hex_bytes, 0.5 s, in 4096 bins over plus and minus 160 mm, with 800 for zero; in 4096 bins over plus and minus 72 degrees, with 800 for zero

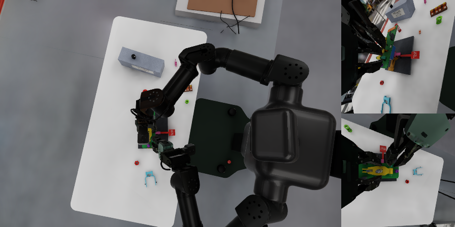R -112 1065 17, 0 94 -34, -100 -1 -3, 37. L -86 1059 -33, -50 82 28, 1 33 -94, 18. Camera 1193, 1 99 11, 100 -1 0

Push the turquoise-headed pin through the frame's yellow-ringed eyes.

800800800800800800FFF7678A568586F7EA694D1E
